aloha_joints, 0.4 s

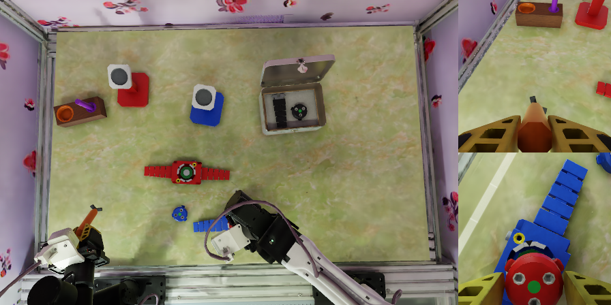R joints 51 99 65 -43 -20 -67, 179 2 69, -13 38 -92, 86 50 8, 42. L joints 18 20 28 -42 1 1, 198 365 169, 78 24 -58, 30 -96 0, 18. Camera 307 20 862, 9 0 -100, -2 -100 0
[0.321, 0.354, 0.480, -0.740, 0.018, 0.009, 0.19, 0.885, 1.728, 1.130, -0.742, -0.343, -1.175, 0.45]

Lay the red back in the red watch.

[0.321, 0.354, 0.480, -0.740, 0.018, 0.009, 0.03, 0.875, 1.822, 1.257, -0.720, -0.314, -0.967, 0.28]
